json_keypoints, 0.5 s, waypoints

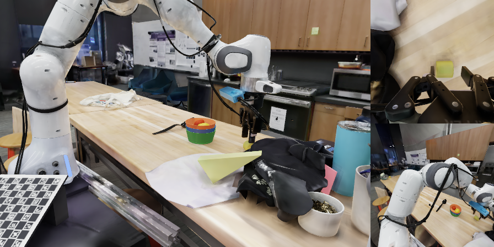R 493 -426 53, -2 2 -100, 61 79 0, 56. Camera -303 -841 344, 72 64 -27, 67 -74 1
{"arm": {"points": [495.1, -427.6, 172.7, 470.3, -455.7, 52.5, 516.4, -395.4, 52.9]}}

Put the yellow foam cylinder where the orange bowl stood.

{"arm": {"points": [498.4, -432.6, 143.9, 475.6, -462.6, 23.9, 520.5, -401.9, 24.0]}}
